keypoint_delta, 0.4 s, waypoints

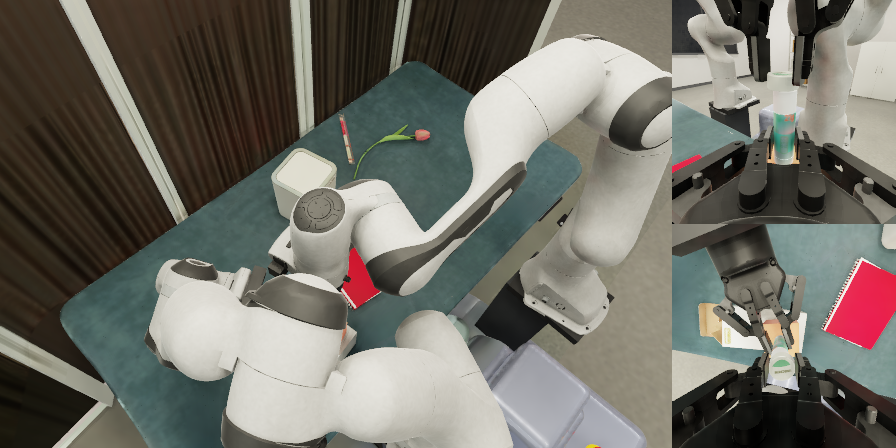R -21 838 339, 0 100 0, 52 1 85, 28. L -32 918 335, 96 18 -22, -22 -1 -97, 23. Camera 1107, 0 85 53, 100 0 0

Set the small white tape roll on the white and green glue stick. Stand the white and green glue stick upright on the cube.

R496502498513499519490499480 L502500500505499522495499477
